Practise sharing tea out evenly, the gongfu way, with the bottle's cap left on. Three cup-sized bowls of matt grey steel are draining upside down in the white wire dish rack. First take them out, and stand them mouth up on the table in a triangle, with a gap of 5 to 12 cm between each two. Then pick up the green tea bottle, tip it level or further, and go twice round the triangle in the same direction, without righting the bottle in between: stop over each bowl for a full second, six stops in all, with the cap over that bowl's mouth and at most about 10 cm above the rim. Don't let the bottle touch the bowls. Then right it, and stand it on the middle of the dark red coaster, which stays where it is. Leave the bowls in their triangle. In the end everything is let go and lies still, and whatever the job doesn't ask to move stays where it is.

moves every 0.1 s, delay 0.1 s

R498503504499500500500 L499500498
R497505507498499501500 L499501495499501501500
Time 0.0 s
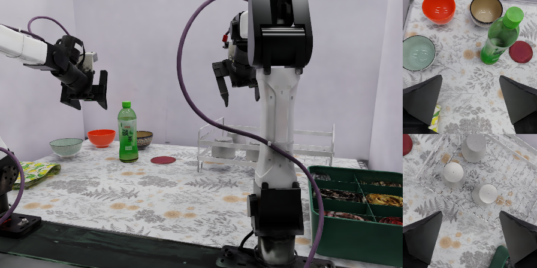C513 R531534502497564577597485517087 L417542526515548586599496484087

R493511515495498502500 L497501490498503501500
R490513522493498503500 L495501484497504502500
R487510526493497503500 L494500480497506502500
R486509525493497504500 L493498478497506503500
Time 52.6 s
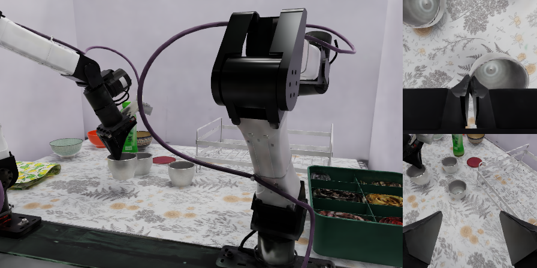C513 R531531460437517576577501564087 L447573482536589528561501421003

hold
R500496500
R500497500
R500498500
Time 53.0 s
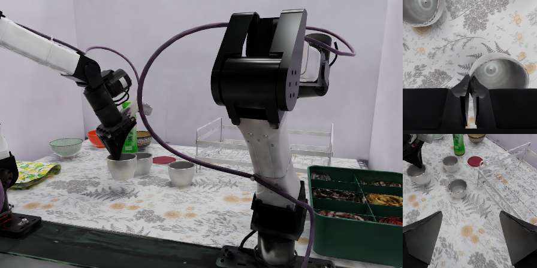C513 R531531460437517576577500564087 L447573481535589528561501421003

hold
hold
hold
L501504500
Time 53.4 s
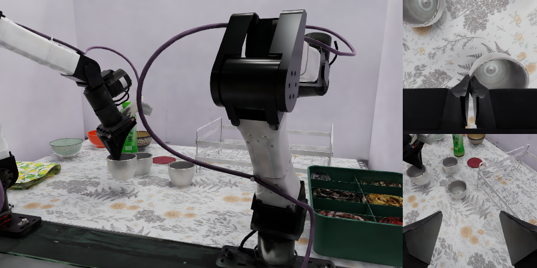C513 R531531460437516576577500564087 L447573482535589528561501421003

L501507500
L501516500
L501524500
L500532499
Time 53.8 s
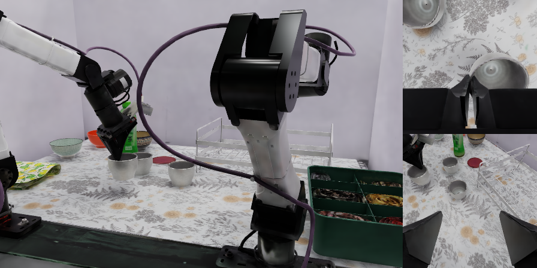C513 R531531460437516576577500564087 L447573482536589528561501421003

L498537497
L499531498
L499525499
L500517499
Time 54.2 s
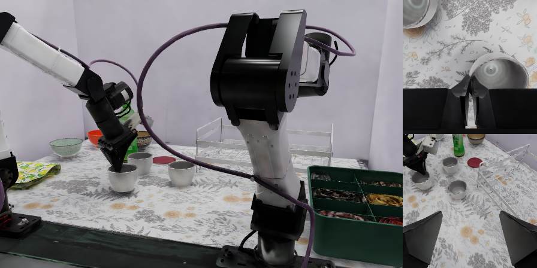C513 R531531460437516576577500564087 L447582482535590527561500421003

L499513499
L498511497
L497510496
L496510495
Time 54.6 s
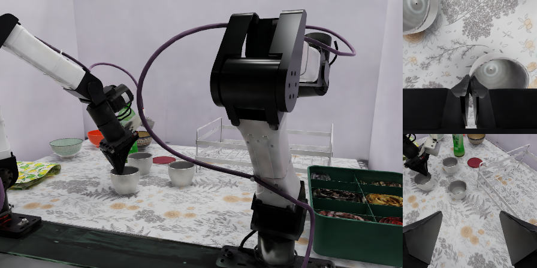C513 R531531460437516576577500564087 L448583483537589529561501421003

L495511494
L495511494499500501526
L495509495499500501526
L497505496499500500522
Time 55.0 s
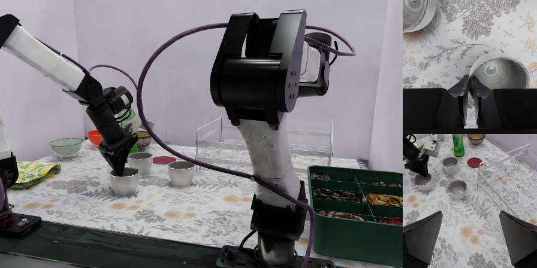C513 R531531460437516576577500564087 L447585482536589528561501421026

L499502499
hold
hold
hold
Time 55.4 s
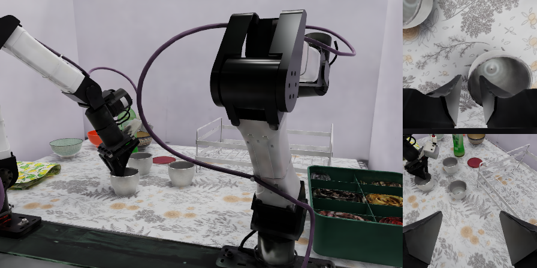C513 R531531460437516576577500564087 L447586482536589528561501421027

L500494499
L500488498
L498475503501500500540
L496462508502499499540
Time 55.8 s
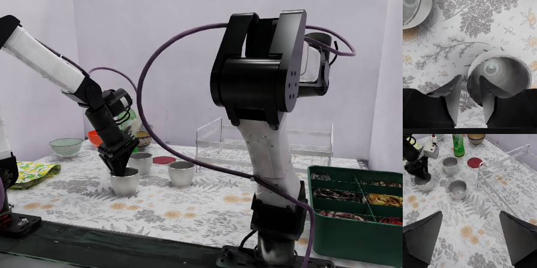C513 R531531460437516576577500564087 L447586481536589527561500420039

L493453525507496495540
L489451540510494492521
L483461546512492491516
L484468547513492491506
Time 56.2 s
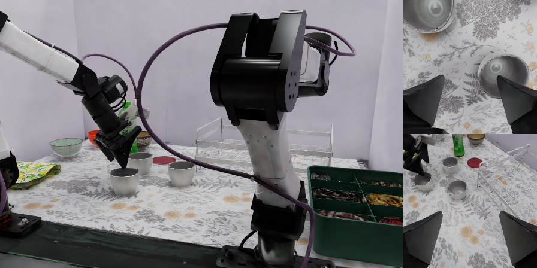C513 R531531460437516576577500564087 L445576488539586534564501423082

L491474537512495492500
L495471540515495490500
L495470542517494488500
L493470545520492487500
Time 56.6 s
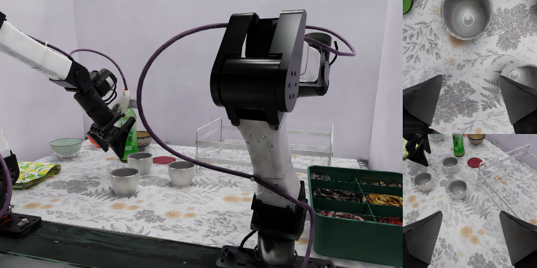C513 R531531460437516576577500564087 L440572498541580544570503429085

L492472544521491486500
L494476538520491486500
L495476537520491486500
L496474535520491486500
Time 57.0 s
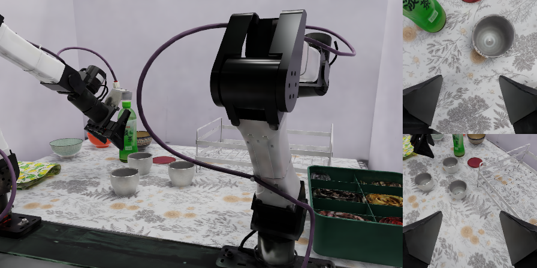C513 R531531460437516576577500564087 L437569509544567560577507436085

L496473534520490485500
L496472531519491486500
L496472529519490486500
L495472527518491487500
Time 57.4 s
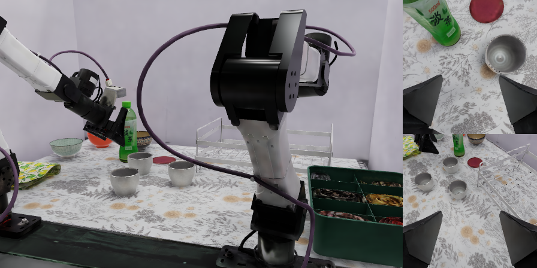C513 R531531460437516576577500564087 L436567516546553571581507442085

L494474526517490487500
L493476525516490488500
L493477525515490489500
L493480524515490489500
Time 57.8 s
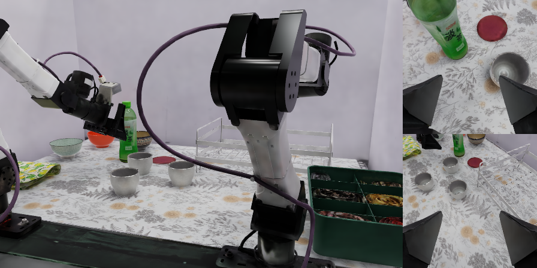C513 R531531460437516576577500564087 L436563520547541578584506447085

L491483523514490490500
L490485521513490490500
L490483521513490490500
L491483518512491491500
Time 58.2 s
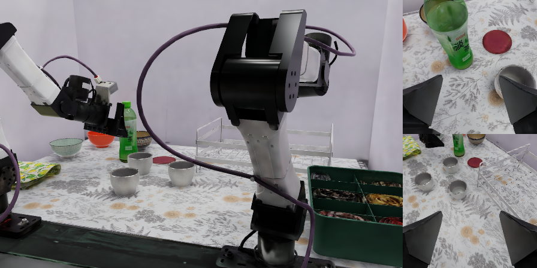C513 R531531460437516576577500564087 L435562524545530584587505452085

L491483517512491491500
L490484517512491491500
L490485515510492492500
L490486514509493492500
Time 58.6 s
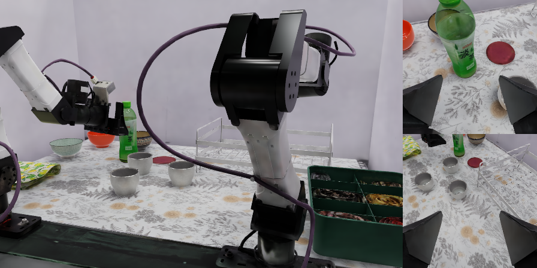C513 R531531460437516576577500564087 L435561527543521588590503456085

L491485512508493493500
L492487510507494494500
L492490508505494496500
L493492507503495496500
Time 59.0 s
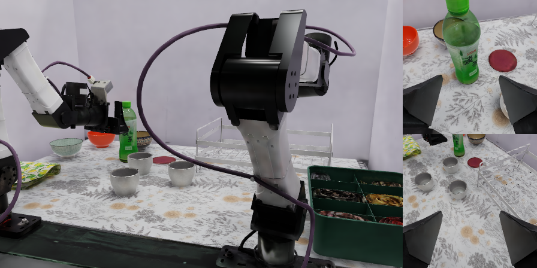C513 R531531460437516576577500564087 L434559529541514590591502458085

L493493506502495497500
L493494506502496497500
L494495505502496498500
L495497504501497499500
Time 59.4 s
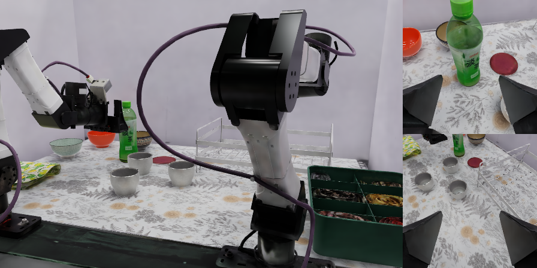C513 R531531460437516576577500564087 L433558529539512591592501460085

L497498503
L499499501
hold
hold
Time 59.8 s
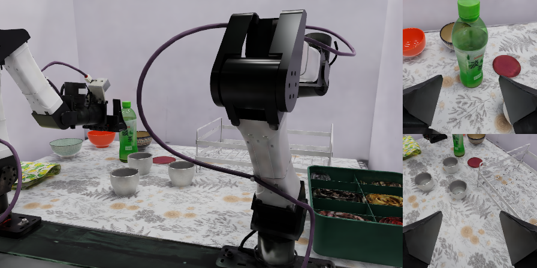C513 R531531460437516576577500564087 L432558530537511592593501463085

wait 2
L503501505
L505503510
L509506521
L513503530
L515499536504501498500
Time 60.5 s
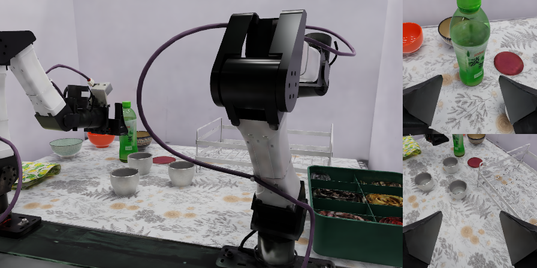C513 R531531460437516576577500564087 L433562533537515592593501463085

L515497537505501498500
L514496534505501498500
L514495532504501498500
L512492525504501498500
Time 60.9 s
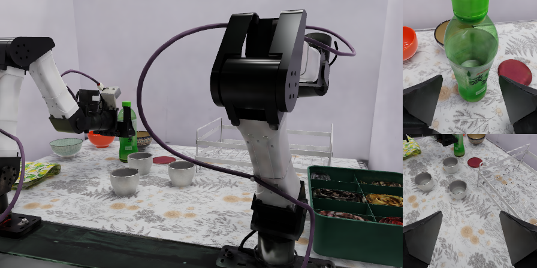C513 R531531460437516576577500564087 L437566543537515592593501463085

L510491520504501499500
L506491512503501499500
L505491507503501499500
L504492505
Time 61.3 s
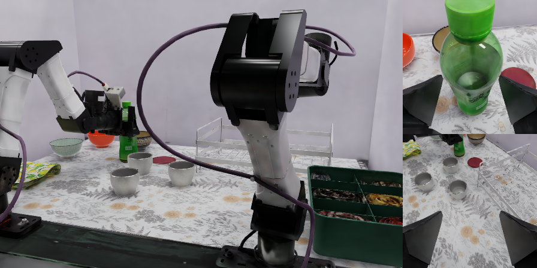C513 R531531460437516576577500564087 L439566548537513592593501463085

L503492504
L503492504
L504492504
L503492504502501499460
L502495503502501499460
L501498501501501500460
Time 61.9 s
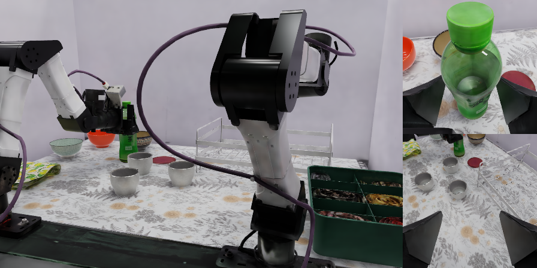C513 R531531460437516576577500564087 L439564549537511592593501463066

L500499500500500500460
L500499500500500500460
L501499500500500500460
L500494500
